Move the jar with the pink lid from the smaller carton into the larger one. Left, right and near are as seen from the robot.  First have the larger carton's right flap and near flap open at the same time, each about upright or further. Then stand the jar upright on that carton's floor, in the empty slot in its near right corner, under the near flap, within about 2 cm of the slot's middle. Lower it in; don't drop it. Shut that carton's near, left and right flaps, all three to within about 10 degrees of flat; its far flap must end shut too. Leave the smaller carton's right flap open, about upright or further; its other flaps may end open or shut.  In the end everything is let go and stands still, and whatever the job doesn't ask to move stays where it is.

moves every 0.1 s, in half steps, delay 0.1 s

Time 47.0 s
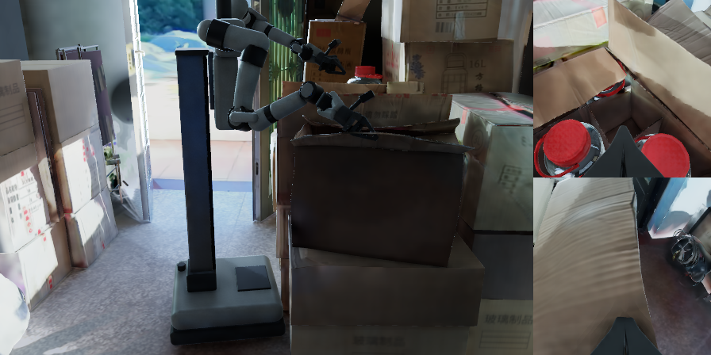C520 R584596597578550462469478408000e478594658 L584568760573541446440500420000e475515819

R507486566520482501500
R507486566520480501500
R508490576524478503500
R507486564518480502500
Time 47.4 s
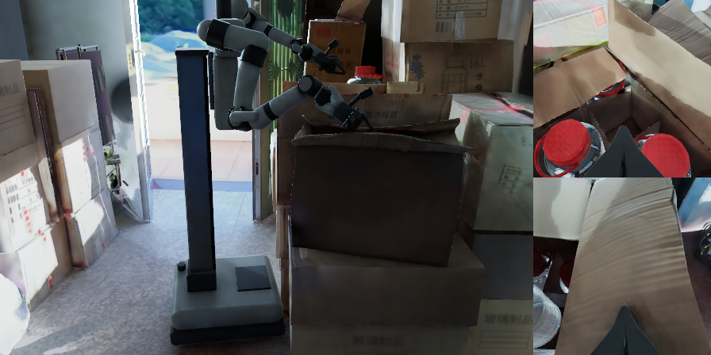C520 R585595608580555477479491403000e478594658 L584568760573541446440500420000e475515819

R507486564520480503500
R510484578524478503500
R511478568518480498500
R515486569518478500500
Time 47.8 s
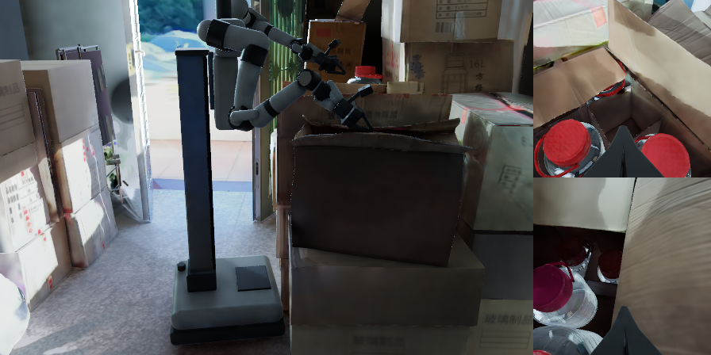C520 R585595620580559495490505401000e478593657 L584568760573541446440500420000e475515819

R512500576522476503500
R513498564518480502500
R515512554514480504500e502492482
R516530559515476506500e499490476
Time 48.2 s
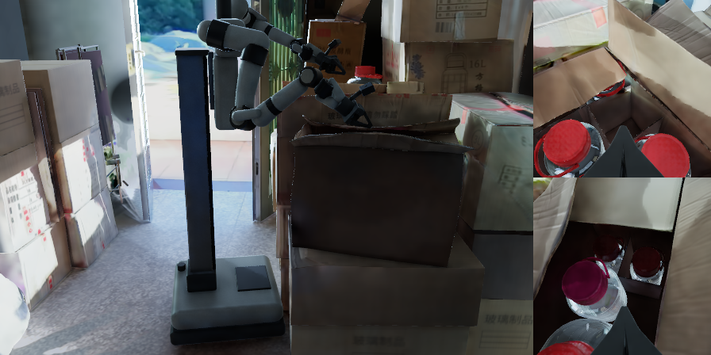C520 R587595632579560512503517401000e480593656 L584568760573541446440500420000e475515819

R515538554511476506500
R516540547509478505500
R517546553511476508500
R516552557513474508500
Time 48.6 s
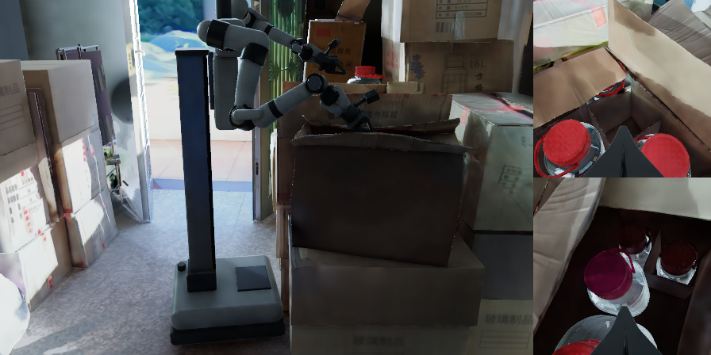C520 R590604641573562528515525405000e480591652 L584568760573541446440500420000e475515819

R518538559512476504500
R522530564510480503500
R517514551506486503500
R516500547502492500500
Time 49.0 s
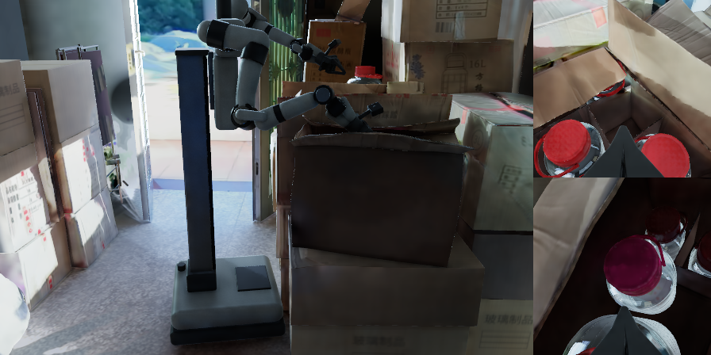C520 R593614652566563542526533409000e481591651 L584568760573541446440500420000e475515819

R519492553
R520488559
R518478547
R513456520
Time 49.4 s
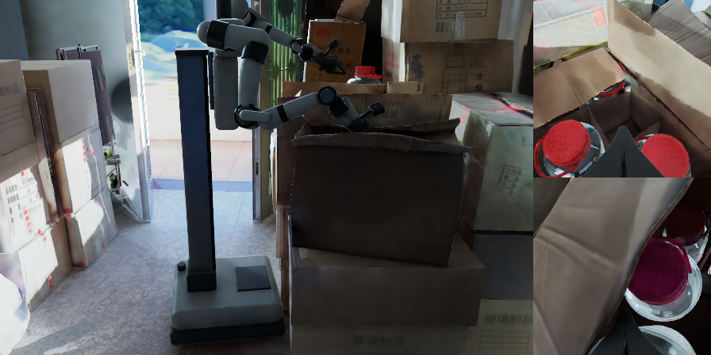C520 R595614661564563544528534410000e484591654 L584568760573541446440500420000e475515819

R511442512
R509438509
R509438507
R511440512
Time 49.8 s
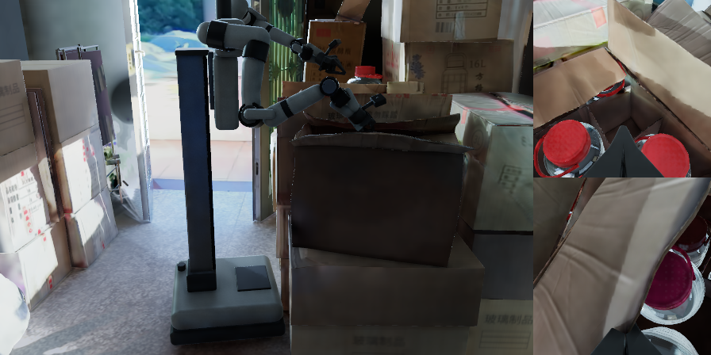C520 R596606664564563544528534410000e488590655 L584568760573541446440500420000e475515819

R511444520
R512446528501498494500
R514444532499494492500
R516440549496484481500e509488481
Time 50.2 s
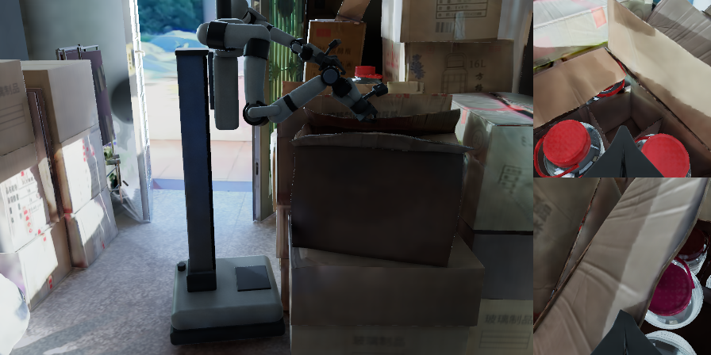C520 R598598665565562543528533410000e491588655 L584568760573541446440500420000e475515819

R519436557492478473500
R516444563488476468500
R516454563488476468500
R515466569488476468500
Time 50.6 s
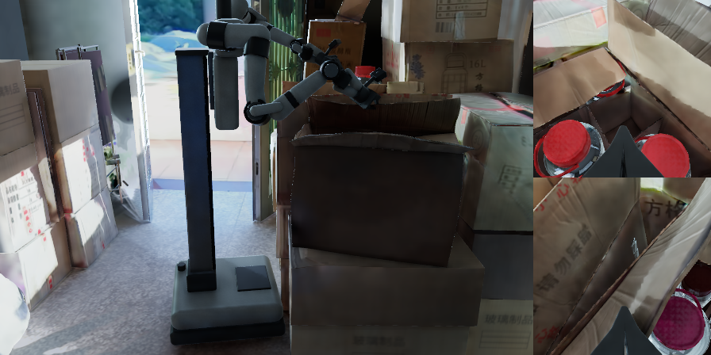C520 R602587676570552549545522413000e492587652 L584568760573541446440500420000e475515819

R515476571488476470500
R511488566489478474514
R509498556489482478506
R491520505484492502510e499482466
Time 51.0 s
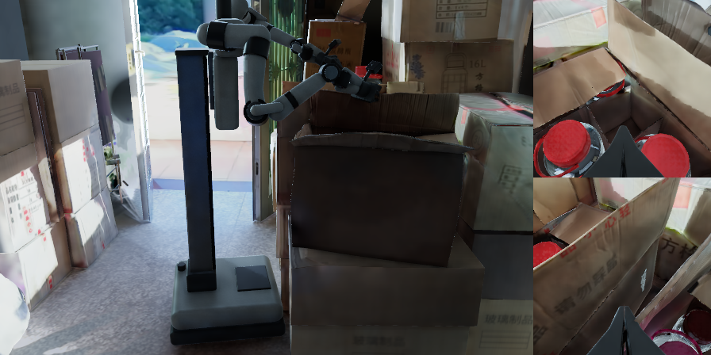C520 R606582688573541555559504419004e491586649 L584568760573541446440500420000e475515819

R475536464479498521500e502472452
R481520459483502518500
R485504460484502514510
R476512456483502522510
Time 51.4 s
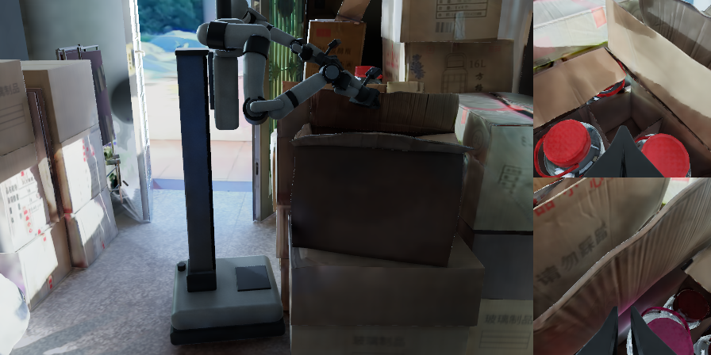C520 R603589683568554550558501419011e490583643 L584568760573541446440500420000e475515819

R481514461485502518506
R485514462486500516510
R482528457485498522510
R485522464487498518507
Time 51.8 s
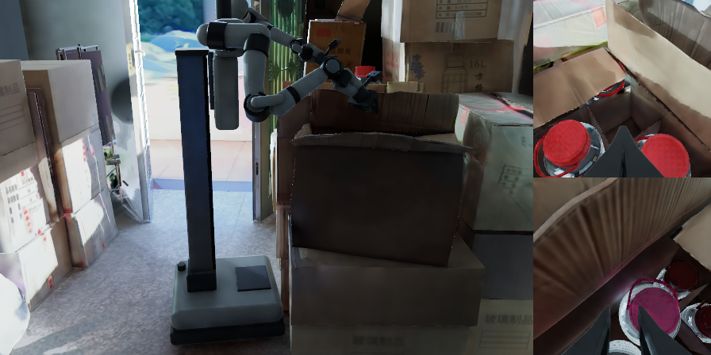C520 R599593674561567542556500417024e492579638 L584568760573541446440500420000e475515819

R494530467490496515516
R500544468490492515515
R500542470490494513510e508464469
R505540475491490509518e510464473
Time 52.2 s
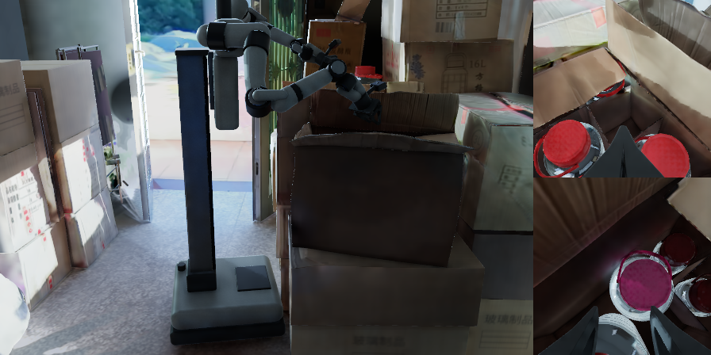C520 R598602666552577538557501418041e493573632 L584568760573541446440500420000e475515819

R516546474491486507517
R514550472493488509510
R512550473493490509517
R515544476493488507517
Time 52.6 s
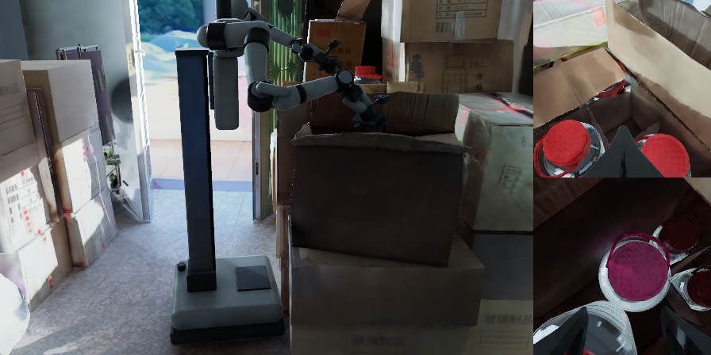C520 R600612661545581537562501422061e495568629 L584568760573541446440500420000e475515819

R515544476493488507511
R510522485495492505500
R507514491496492503516
R509514493496492501516
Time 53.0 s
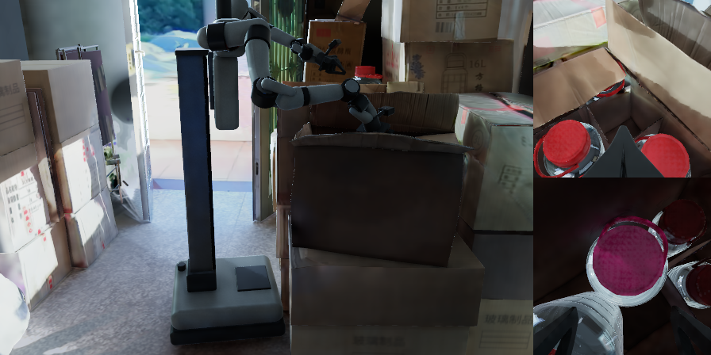C520 R602620656540584536566501425076e498565629 L584568760573541446440500420000e475515819

R506522489496494503510
R503518492497494506500
R504510501499494504500
R508506501500494502500
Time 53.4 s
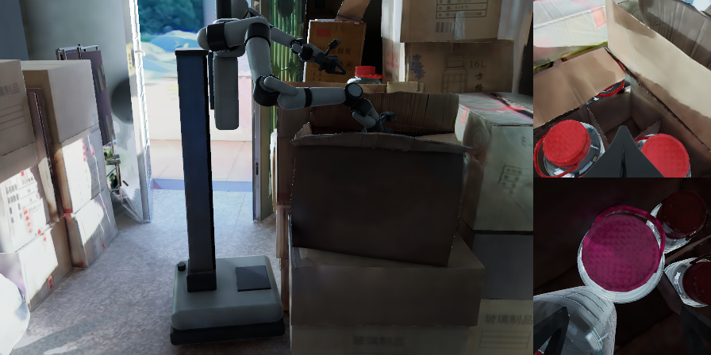C520 R603625653537586535568500427089e500564629 L584568760573541446440500420000e475515819

R506508501500494502500
R502510502497494504500
R502508502498494502500
R503502504
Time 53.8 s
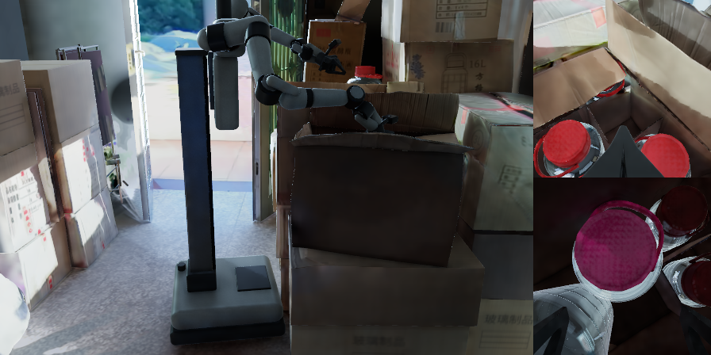C520 R604627652536587534570500428089e502563630 L584568760573541446440500420000e475515819

R501500504
R499498506
R499496508
R499496508
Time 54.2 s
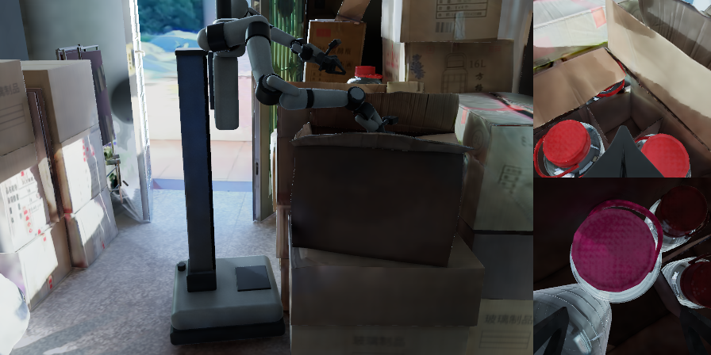C520 R604628652536587534570499428089e502563631 L584568760573541446440500420000e475515819

R499496508
R499496506
R499496504
hold
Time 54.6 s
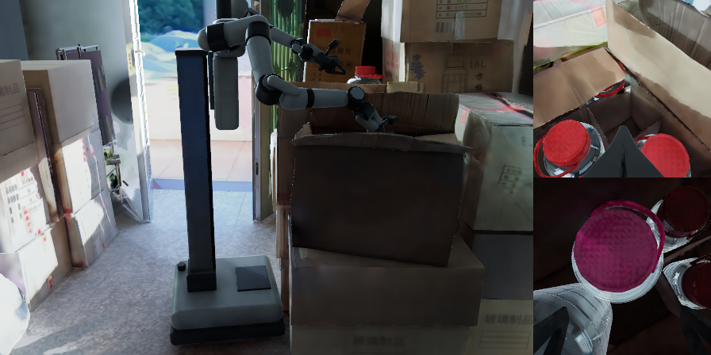C520 R604628652535587535571500429089e503563631 L584568760573541446440500420000e475515819

R503528506493490507500
R509556511488480513500
R507544511492486511500
R511532512495490505500
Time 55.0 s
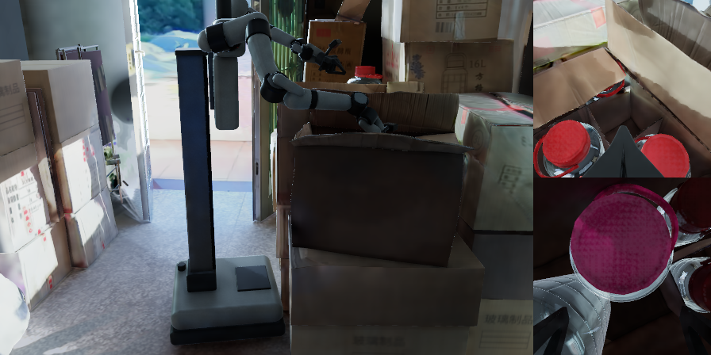C520 R604635653527591533576501435089e507562634 L584568760573541445440500420000e475515819

R515536510493488505500
R505532507495492505500
R500532514
R505530507
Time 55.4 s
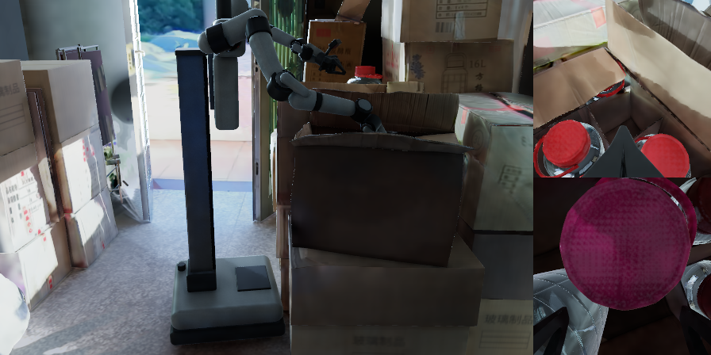C520 R606642655522593531580501440089e512562640 L584568760573541446440500420000e475515819

R502528500
R506518503
R513510506
R512506504
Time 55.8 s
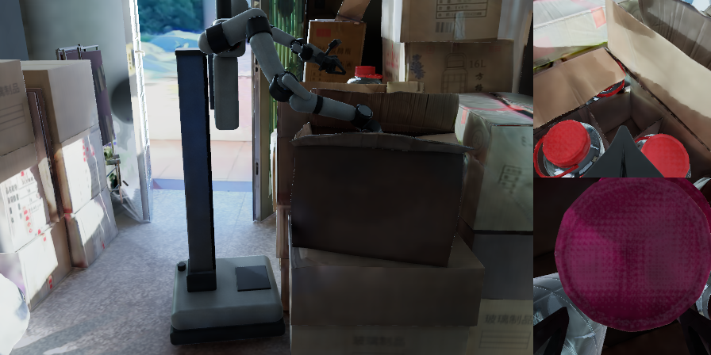C520 R606647656521593532581502441089e514563644 L584568760573541446440500420000e475515819

R511500506
R513496510
R515496512
R514496514
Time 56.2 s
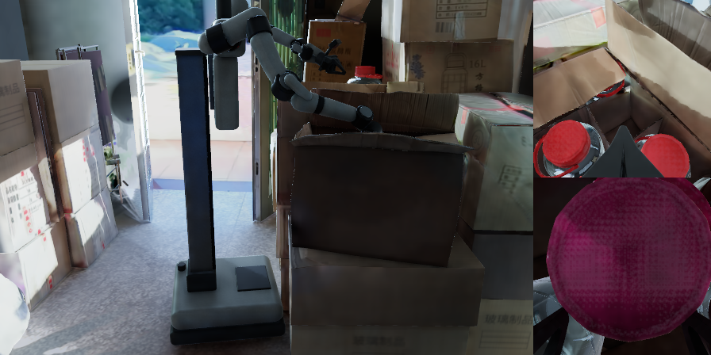C520 R607648657520593531580502441089e516563646 L584568760573541445440500420000e475515819

R516494516
R516494516
R513494512
R509494507
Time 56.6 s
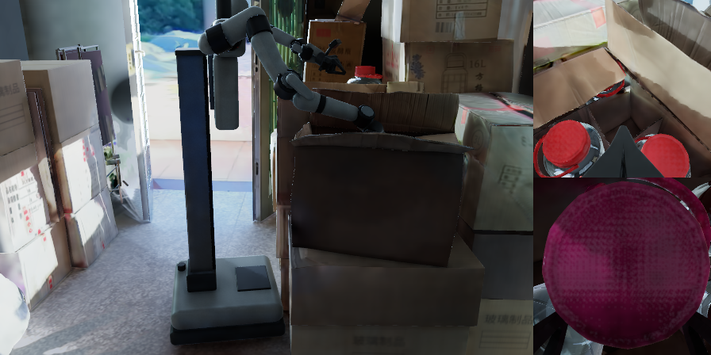C520 R608648659521593531580502440089e518563649 L584568760573541445440500420000e475515819

R505496505
R505496507
R505496505
R505496505
R505496505
R504496503
R504496503
R504498503
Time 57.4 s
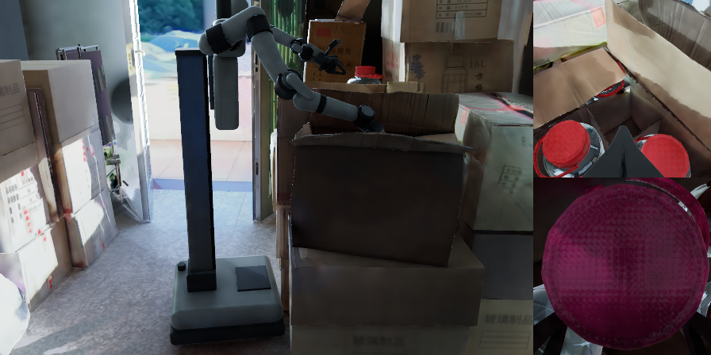C520 R609648659521593531580502440089e518562649 L584568760573541445440500420000e475515819

R504496503
hold
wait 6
R502496502500500500494
R500498502500500500494
